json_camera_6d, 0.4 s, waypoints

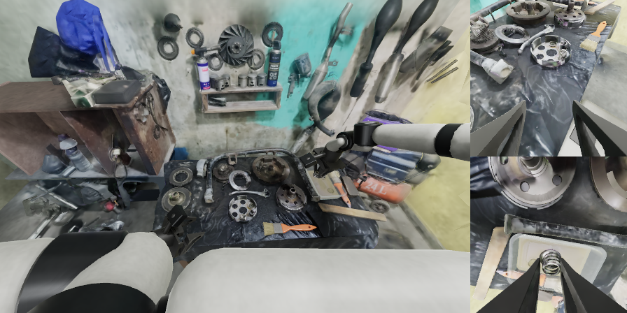R 324 66 690, -7 72 69, -28 -68 68, 23. L -122 225 568, 72 -2 69, 57 57 -58, 56. Base. Camera 634, 0 -71 -70
{"right": {"position": [0.324, 0.066, 0.690], "rotation": [-0.958, 0.141, -0.249, -0.276, -0.681, 0.678], "gripper": 0.023}, "left": {"position": [-0.122, 0.225, 0.568], "rotation": [0.386, -0.818, -0.426, 0.575, 0.575, -0.582], "gripper": 0.056}, "base": [0.000, 0.000, 0.000]}

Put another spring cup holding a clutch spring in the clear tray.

{"right": {"position": [0.384, 0.066, 0.713], "rotation": [-0.976, 0.120, -0.181, -0.213, -0.690, 0.692], "gripper": 0.018}, "left": {"position": [-0.122, 0.225, 0.568], "rotation": [0.385, -0.818, -0.428, 0.575, 0.575, -0.582], "gripper": 0.055}, "base": [0.000, 0.000, 0.000]}
